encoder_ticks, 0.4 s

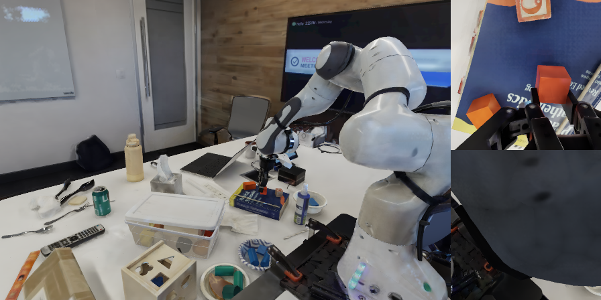R joints -50 54 20 -102 -23 153 -63, 565 -287 88, 8 9 -99, -70 71 1, 29. Camera -93 563 667, 69 -64 -35, -67 -74 4
1482,2667,2281,889,1790,3793,1336,29

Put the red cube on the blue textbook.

1490,2701,2275,926,1786,3793,1337,0
